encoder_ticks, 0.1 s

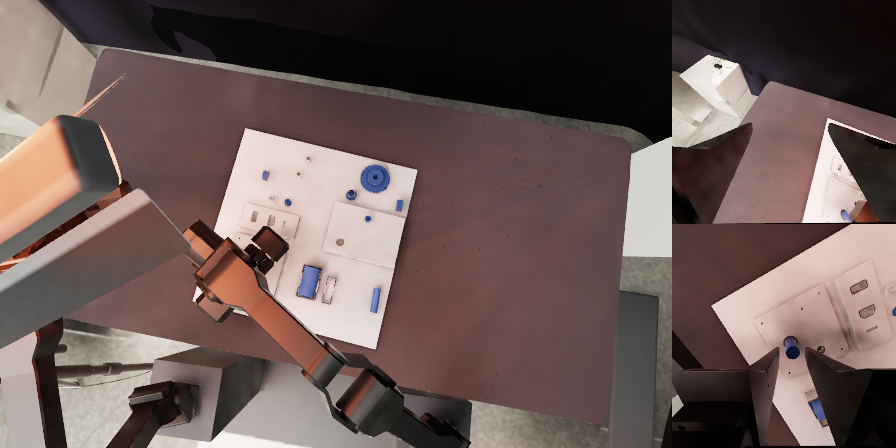R joints 57 131 114 -66 0 1, 261 149 63, 7 12 -99, 83 -56 0, 29. L joints 18 74 80 -45 1 0, 350 363 302, 74 23 -63, 31 -95 2, 86. Camera 221 -38 965, 17 3 -98, 13 -99 -1
2693,3540,3350,1302,2047,2054,29,2256,2885,2955,1533,2060,2043,86

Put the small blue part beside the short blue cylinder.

2670,3520,3355,1275,2048,2053,30,2256,2885,2955,1533,2060,2043,86
